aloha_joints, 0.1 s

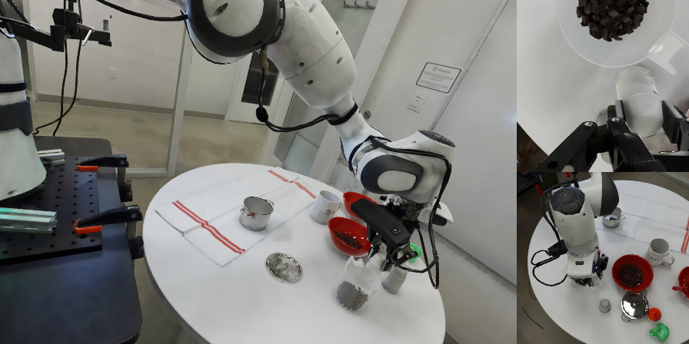R joints -16 77 -11 -51 18 137 -24, 754 -298 91, 17 -2 -99, 10 99 0, 38. Camera 132 -523 490, 55 72 -42, 84 -48 26
[-0.285, 1.348, -0.197, -0.884, 0.313, 2.386, -0.416, 0.43]

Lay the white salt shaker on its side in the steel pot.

[-0.277, 1.301, -0.203, -0.945, 0.312, 2.382, -0.418, 0.01]
